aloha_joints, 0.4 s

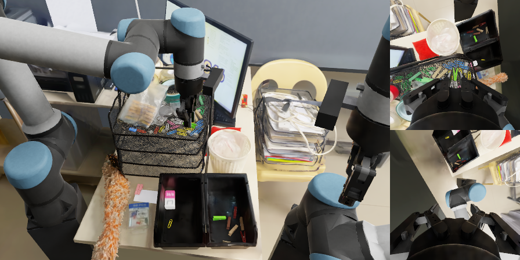R joints -160 -141 105 -49 -90 19, -128 -327 409, 0 -8 -100, 91 -41 3, 85. L joints -198 -98 109 -102 -90 19, 168 -15 264, 0 -1 -100, -97 25 0, 21. Camera -448 -87 794, 73 6 -68, 10 -99 2
[-3.450, -1.706, 1.904, -1.774, -1.573, 0.331, 0.24, -2.800, -2.465, 1.830, -0.852, -1.574, 0.334, 1.00]

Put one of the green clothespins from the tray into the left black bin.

[-3.450, -1.707, 1.907, -1.774, -1.573, 0.331, 0.00, -2.800, -2.465, 1.830, -0.852, -1.574, 0.334, 1.00]
